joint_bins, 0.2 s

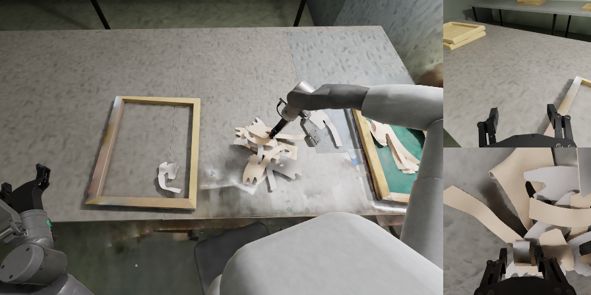R joints 103 44 -130 -81 -70 -52 1, 479 -276 50, 11 9 -99, -45 89 4, 40. L joints 5 25 -36 -131 -41 61 16, 440 492 298, 90 36 -25, 37 -93 0, 72. Camera 131 74 791, 43 -14 -89, -31 -95 0

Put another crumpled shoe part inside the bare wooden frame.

127 128 128 128 128 129 128 0 128 128 128 128 128 128 128 255
